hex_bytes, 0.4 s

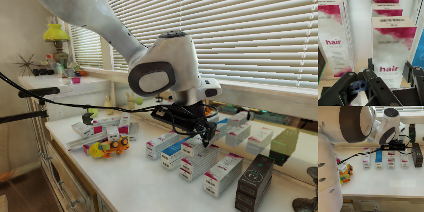R 127 275 522, 28 93 25, -68 1 74, 45. Camera 388, -1 28 96, 100 2 0

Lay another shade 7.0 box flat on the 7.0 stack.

84080B91580D82283AEF6
